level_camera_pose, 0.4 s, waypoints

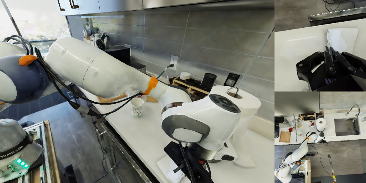R 198 503 197, -3 100 -3, -54 1 84, 9. Camera 551, 0 54 84, 100 -1 0
R549626299497600497446501584009

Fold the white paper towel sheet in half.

R555631299500600500445500583000
